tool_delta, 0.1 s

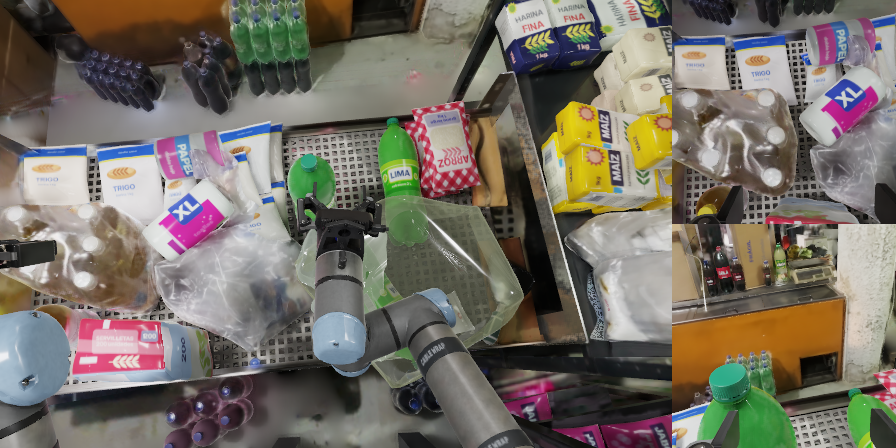R 6 746 302, 1 36 93, 100 9 -4, 87. L -440 588 144, -1 94 34, 100 0 4, 87. Camera 1082, 0 96 29, 100 0 0

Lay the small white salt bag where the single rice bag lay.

R432594475484468526501 L500500500500500500500
